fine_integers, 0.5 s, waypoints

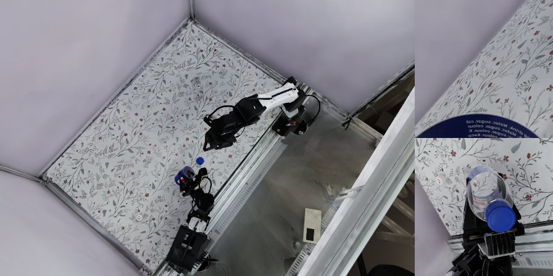R 160 32 320, 20 57 -80, -44 -68 -59, 54. L 207 156 136, 93 -34 -10, -31 -66 -68, 50. Camera -31 298 1497, 18 -23 -95, -79 -62 0
15962,3203,32000,-24107,6592,-572,5362,20733,15552,13590,-18243,11297,-19068,4955

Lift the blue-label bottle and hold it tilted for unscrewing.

15962,3198,32008,-24107,6586,-575,5318,20931,15123,15363,-18510,10428,-19914,3928
